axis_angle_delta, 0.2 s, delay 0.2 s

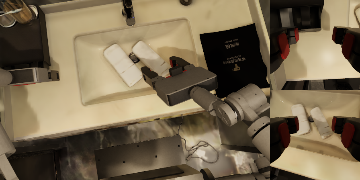R 476 -139 537, 55 19 -82, 20 -98 -10, 106. L 515 346 528, 23 -1 -97, -11 -99 -1, 106. Camera 214 7 1536, 18 -3 -98, -17 -99 0

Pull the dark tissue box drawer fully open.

right position: 0.2 -0.2 -0.1; rotation: -0.30 0.36 -0.89 0.2; gripper: 10.6
left position: -5.7 0.0 -0.1; rotation: -0.04 0.82 0.57 1.4
